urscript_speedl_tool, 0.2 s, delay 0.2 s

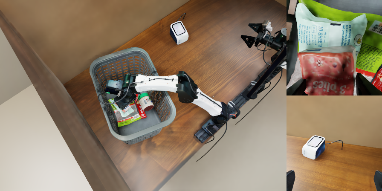R 595 988 922, -81 1 59, 59 -4 81, 101. L -105 1103 513, -18 98 6, 73 9 68, 52. Camera 1190, 0 89 46, 100 0 0

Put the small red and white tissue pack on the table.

speedl(in_tool([0.000, 0.000, 0.000, 0.00, 0.00, 0.00]), a=5) # right
rq_move(0) # right
speedl(in_tool([0.017, -0.007, -0.089, 0.08, 0.09, 0.01]), a=5) # left
rq_move(132) # left
